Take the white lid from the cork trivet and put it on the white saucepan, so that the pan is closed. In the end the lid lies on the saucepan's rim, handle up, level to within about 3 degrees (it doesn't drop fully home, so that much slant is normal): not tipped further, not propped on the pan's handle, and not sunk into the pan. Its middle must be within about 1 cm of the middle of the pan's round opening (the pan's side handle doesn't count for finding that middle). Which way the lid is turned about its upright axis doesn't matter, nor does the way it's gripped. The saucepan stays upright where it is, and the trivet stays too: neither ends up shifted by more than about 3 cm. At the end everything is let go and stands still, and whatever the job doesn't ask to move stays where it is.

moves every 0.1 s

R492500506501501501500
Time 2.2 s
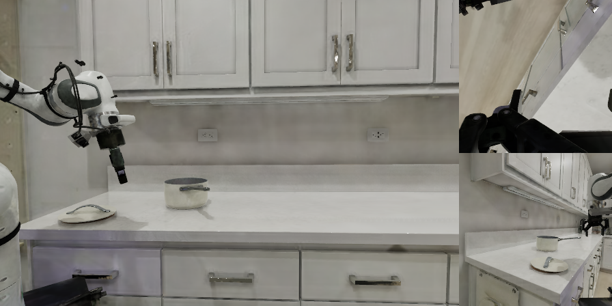C502 R419534449525597496461514591087e339453350

R484500512502502501500
R469501523504504503500
R456500532505505504500
R445499542507506505500
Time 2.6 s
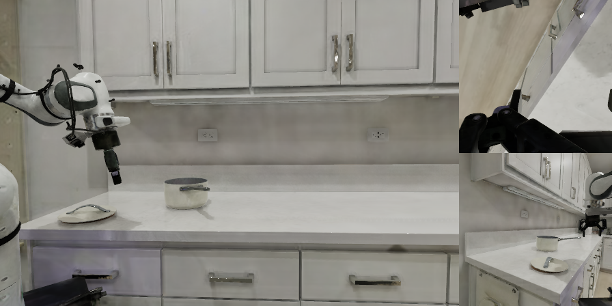C502 R413535453524597498463511592087e340453350

R438498548507507506500
R434499551508508506500
R433499553508508506500
R433500553508509506500
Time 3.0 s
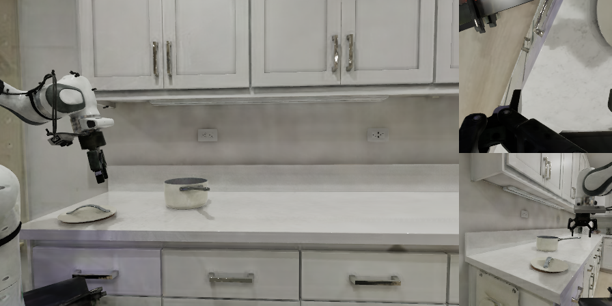C502 R392535468519598505469502595087e341452352

R433500553508509507500
R437500550508508507500
R441499547508508507500
R448499542507507506500
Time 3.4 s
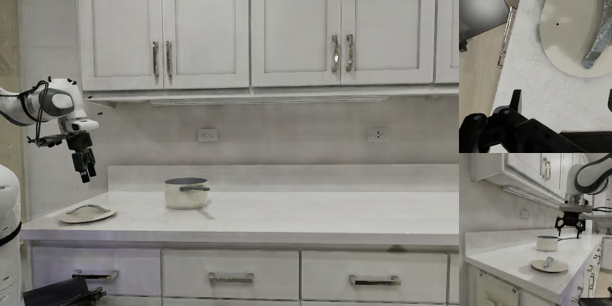C502 R374536481516598511476493597087e343449357

R454499538506507506500
R462499533505506505500
R468499529504506504500
R476498524503505504500
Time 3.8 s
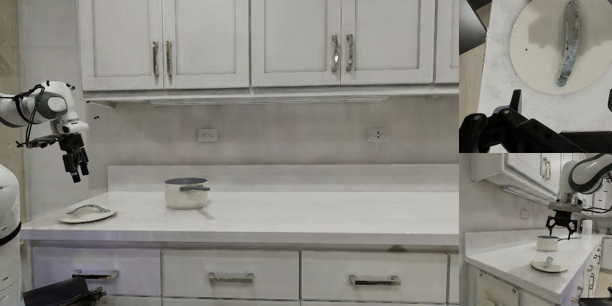C502 R363536489514598516481487597087e344448361

R481498520503504503500
R488497514502503503500
R493497510502502502500
R495497508
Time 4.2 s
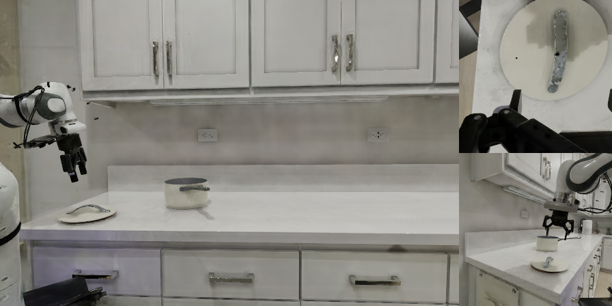C502 R360536492513598517482486597087e344447363

R496498507
R497498506
R497498506
R497498505
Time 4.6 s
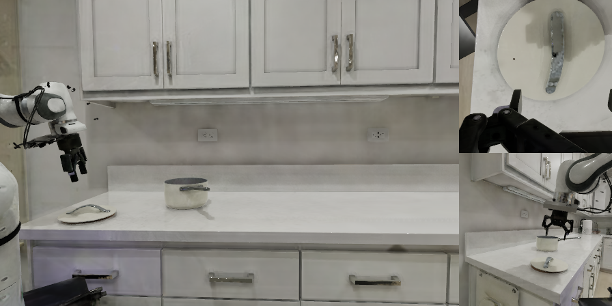C502 R360536493512598517483485597087e344447364

R498498503
R499499502
hold
hold
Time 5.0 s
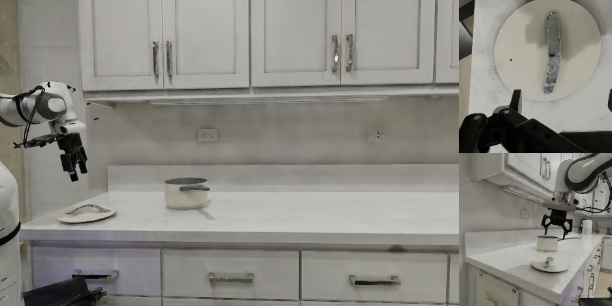C502 R360535494512598518484484597087e344447364

hold
hold
R500509501499500500467
R500518504499500500467
R501533508500500500470
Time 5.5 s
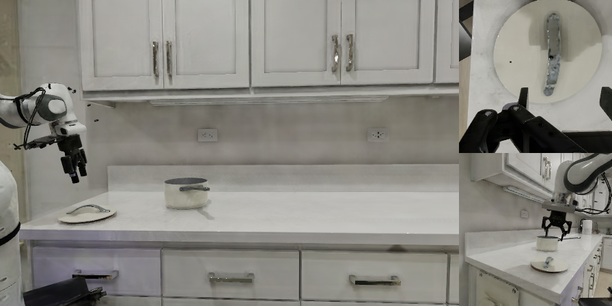C502 R359537495512598518484484597069e344447366

R503544510500500500480
R505551509499500500490
R507552509
R507547508
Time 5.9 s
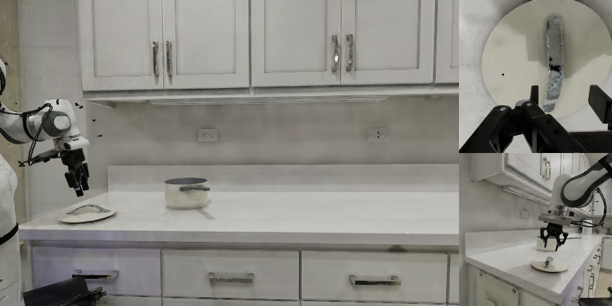C502 R360551498511598518485484598054e347445374

R507542507
R505536505
R505531503
R504524502
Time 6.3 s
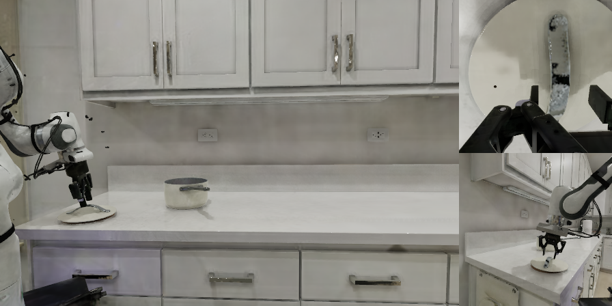C502 R361561500511598517485485598054e352444383

R503519500
R503512499
R503508498
R503505497500499498460
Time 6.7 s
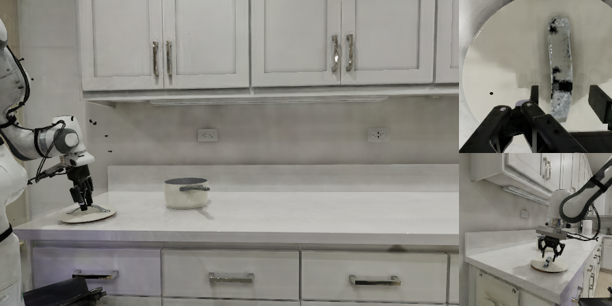C502 R361564501510598517485485598054e354443386

R504504497500499497460
R504504497500499497460
R504504497500498497460
R504503497500499498470
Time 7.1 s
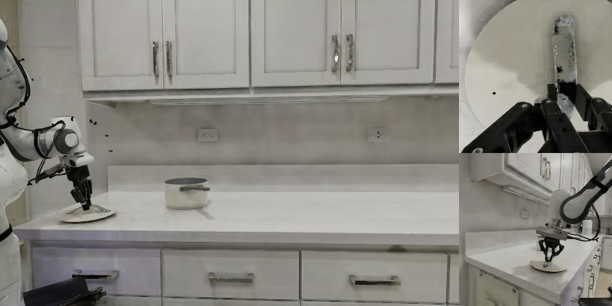C502 R361564501511598517484485598021e355443386

R503502498500499499479
R503502497500500499479
R503502497500500499479
R503502497
R503502497
R503502497
R503502497
R503502497
R503502497
R503502497
R503502497
R503502497
R503502497
R503502497
R503502497
R507493500
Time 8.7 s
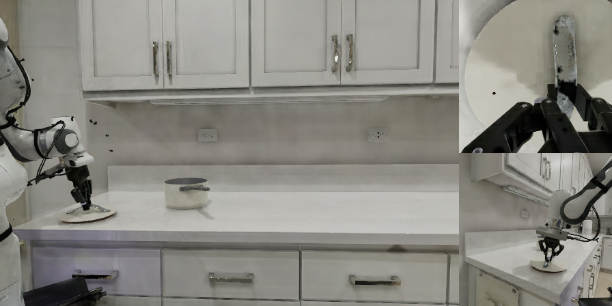C502 R361564501511598517484485598021e355443386

R512484502
R521469508500498499490
R528453514500495499490
R535439523500490499490
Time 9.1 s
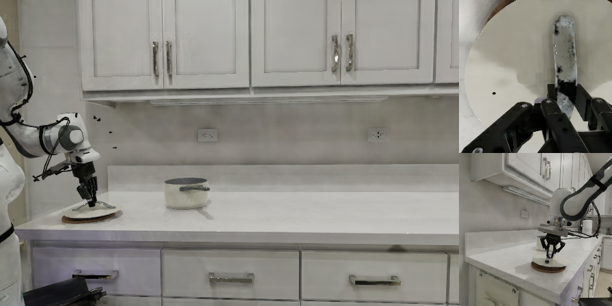C502 R368559502511598517484485597021e356442385

R538429529500486499490
R544429534500483500490
R548432536500481500490
R552443538499480501490
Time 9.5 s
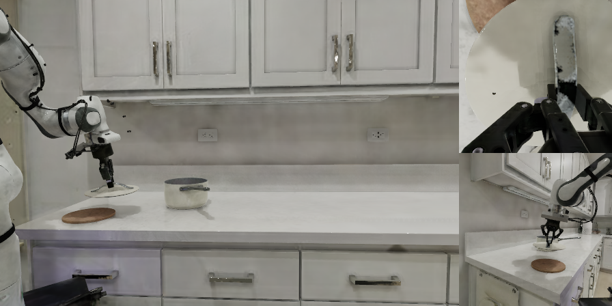C502 R381544509511597520472484595021e359442384

R556452540499480502490
R560464544498480503490
R564471547498480504490
R565480549498480505490
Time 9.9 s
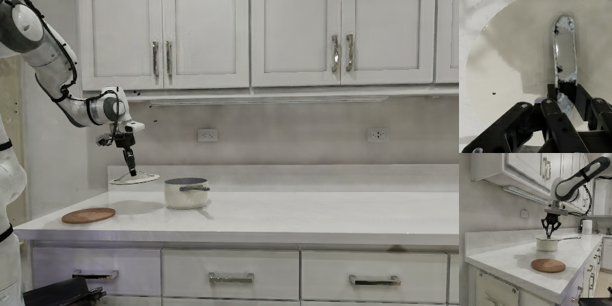C502 R403534520511597520454487588021e376441392

R565486550499480506490
R561491549499481506490
R558493546499482506490
R550493542499484505490
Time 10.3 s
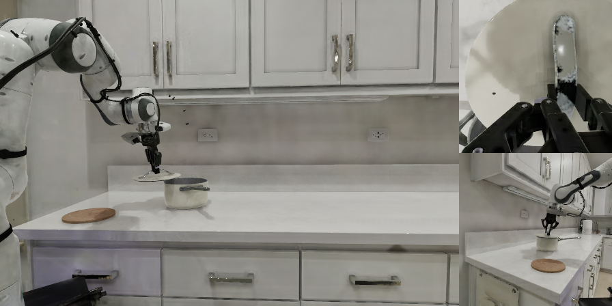C502 R423534531505598521441486579021e400446401

R543492538499485504490
R534490533499487503490
R529489529499489502490
R522488523499491501490
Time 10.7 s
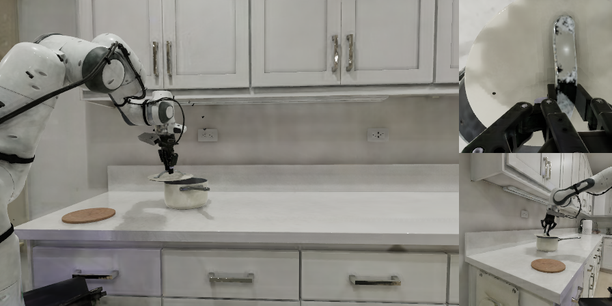C502 R434535539501598522433484573021e412453407

R517487518499492501490
R510487513499494501490
R506487508499496500490
R503487505499496500490
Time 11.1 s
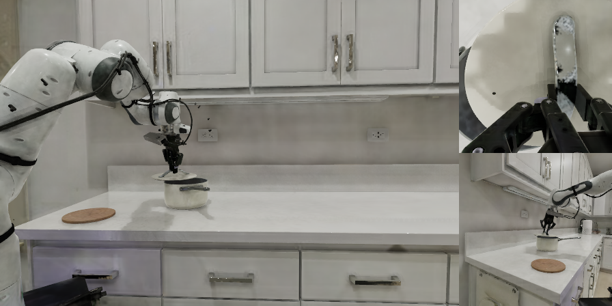C502 R437535542499598522431483571021e416456410

R502488503499497499490
R502488502499497499490
R502488502499497499490
R502489502
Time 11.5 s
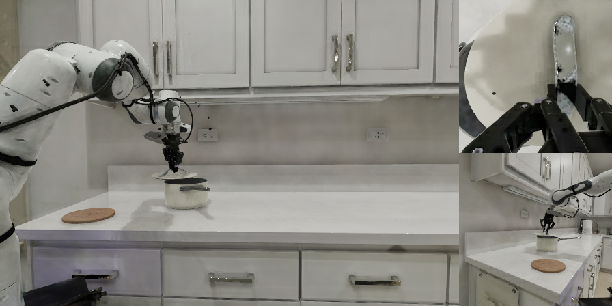C502 R438533543499598521430484570021e416456410

R501492501
R500496500
hold
R499501499
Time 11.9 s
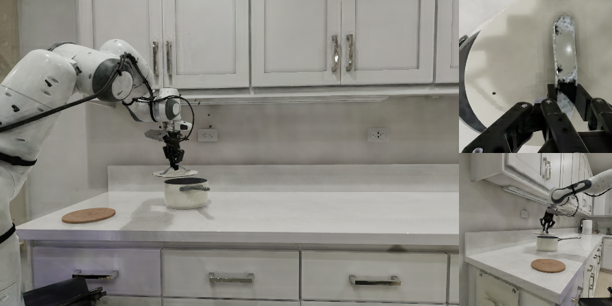C502 R438532543500598521429485569021e415456411

R498501499
R498501499
hold
hold
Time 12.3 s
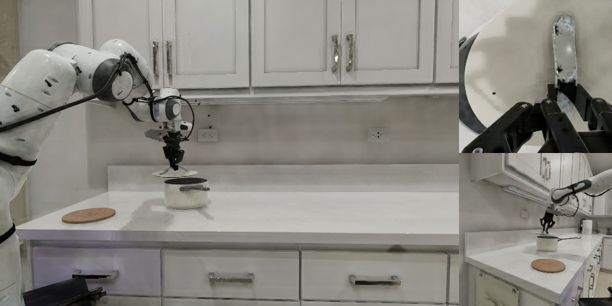C502 R438532543499598521429484569021e415457411

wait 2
R510500498
R520501497
R529502497
R534502497
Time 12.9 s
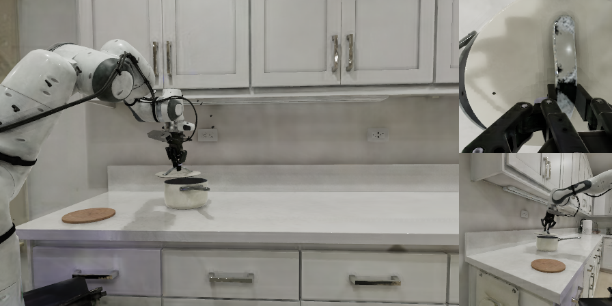C502 R443532542500598521429486569021e416457411

R529507499
R523513500
R513517502
R507518504
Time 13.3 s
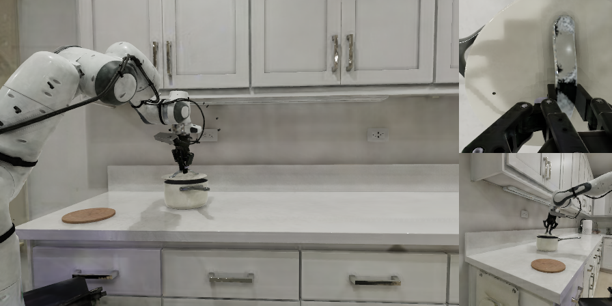C502 R449536540499598519429486569021e418458411

R504515505
R503513506
R503509505
R503506505
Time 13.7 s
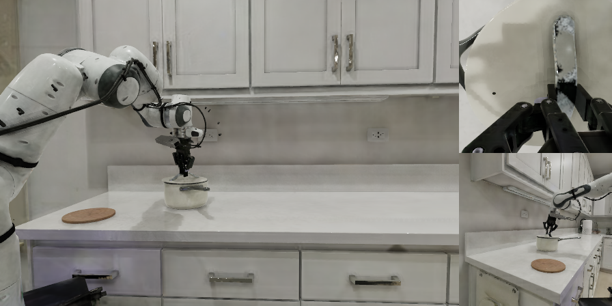C502 R449539541498598519430485569021e420460412

R503504504
R503502504
R503502504
R503502504
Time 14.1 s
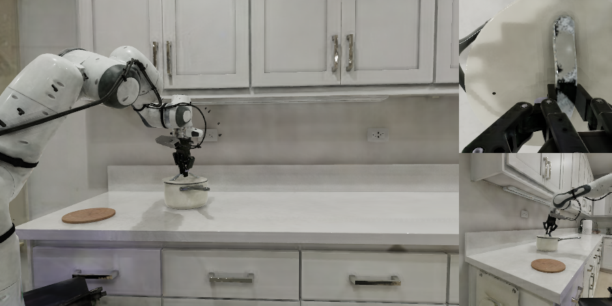C502 R449539541498598520430484569021e420460412

R503503503
R503503501
R502502500
R501502500
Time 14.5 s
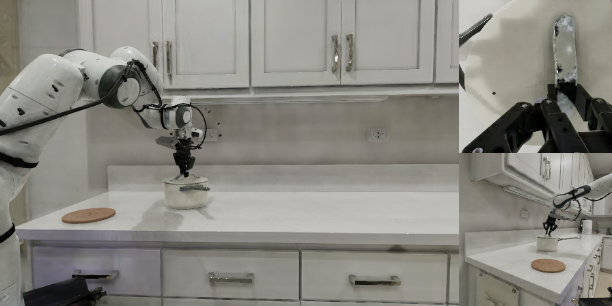C502 R450539542499598521429484569021e420460412

hold
hold
hold
R500500499499501500529
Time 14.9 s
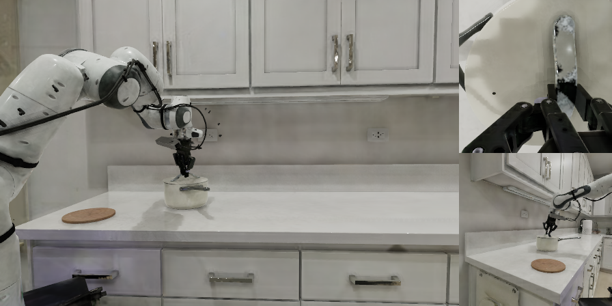C502 R450540542499598521429484569021e420460412

R500500499499501500529
R500500499499501500529
R500500499499501501520
R499501499499501501511
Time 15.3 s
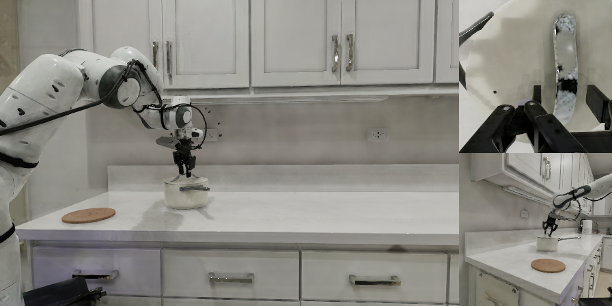C502 R450539542500598521429485569049e420460412

hold
R499501499
R499501499
R499501499
